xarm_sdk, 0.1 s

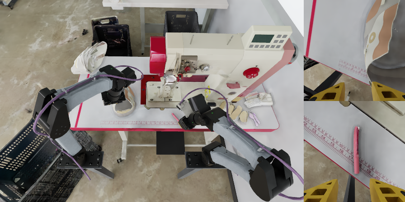R 182 -206 83, 33 26 -91, 61 -79 0, 35. L 255 168 143, 15 30 -94, 33 -92 -24, 30. Camera -157 -19 862, 50 -2 -86, 0 -100 2
right.set_servo_cartesian([182.2, -205.5, 82.9, -179.9, -24.6, 37.6])
right.set_gripper_position(323)
left.set_servo_cartesian([254.7, 167.6, 142.7, -165.9, -13.4, 16.3])
left.set_gripper_position(274)

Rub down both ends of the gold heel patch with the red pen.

finish()
